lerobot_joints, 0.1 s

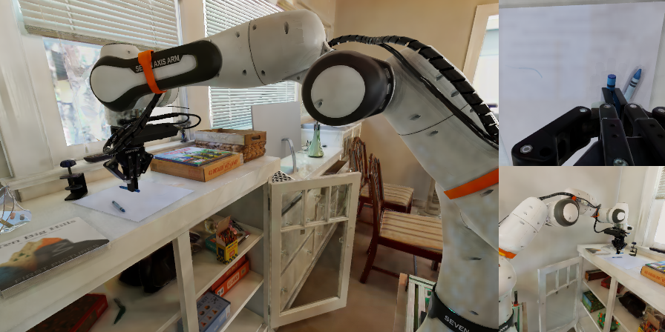R joints 22 39 -9 -61 4 106 7, 743 208 60, 11 1 -99, -10 99 0, 6. Camera 125 526 294, 56 -78 -29, -82 -57 -2
{"j1.pos": 21.7, "j2.pos": 38.6, "j3.pos": -9.2, "j4.pos": -61.1, "j5.pos": 4.3, "j6.pos": 106.4, "j7.pos": 7.5, "grip.pos": 7}

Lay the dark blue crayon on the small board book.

{"j1.pos": 21.8, "j2.pos": 38.9, "j3.pos": -9.3, "j4.pos": -60.8, "j5.pos": 4.2, "j6.pos": 106.8, "j7.pos": 7.7, "grip.pos": 0}
